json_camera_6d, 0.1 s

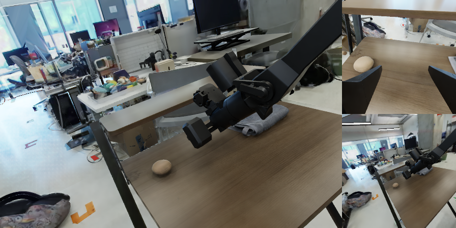R 83 44 586, -41 39 82, 74 -38 55, 84. Camera 372, -21 -89 -40
{"arm": {"position": [0.083, 0.044, 0.586], "rotation": [-0.530, -0.837, 0.135, 0.741, -0.380, 0.554], "gripper": 0.084}}

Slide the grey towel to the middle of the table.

{"arm": {"position": [0.136, 0.018, 0.615], "rotation": [-0.505, -0.844, 0.182, 0.794, -0.371, 0.482], "gripper": 0.086}}
